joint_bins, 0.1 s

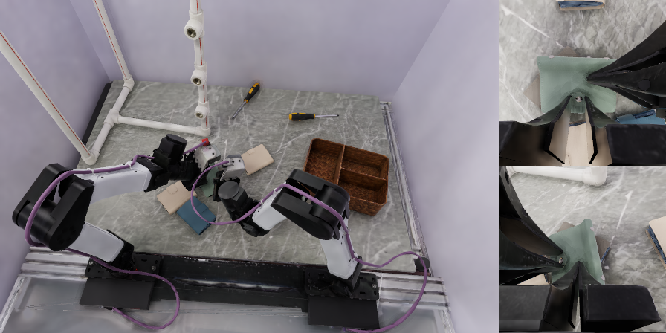R joints 63 116 43 55 32 25, 282 79 58, 84 48 -26, 42 -87 -26, 0. L joints -26 82 35 0 19 23, 283 118 58, 43 -58 -69, -82 -57 -4, 19. Camera -180 -46 910, 52 2 -85, 7 -100 2

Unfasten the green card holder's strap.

128 128 127 129 128 129 0 132 126 118 146 135 126 0
